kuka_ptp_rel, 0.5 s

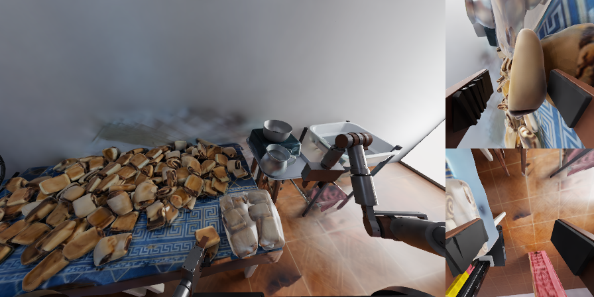R joints -67 61 105 -105 29 131 8, 590 -457 213, 4 0 -100, -3 -100 0, 72. L joints -54 -97 148 -93 108 49 1, 366 78 93, 89 -32 -34, -32 12 -94, 59. Torso joints 562. Base. Camera 150 -1 814, 77 -1 -63, -1 -100 0

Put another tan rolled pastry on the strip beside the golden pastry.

L: PTP_REL {A1 6.40, A2 2.91, A3 2.15, A4 -2.20, A5 6.82, A6 2.16, A7 -3.61}
L: GRIP(59.9)
